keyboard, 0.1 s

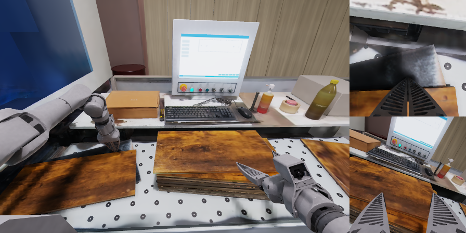R 292 395 348, 2 38 93, 94 -33 11, 119. L -340 592 596, -3 98 21, 99 0 17, 0. Base. Camera 615, 0 52 85, 100 0 0

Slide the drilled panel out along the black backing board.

R> x1 B -2 0 0.0
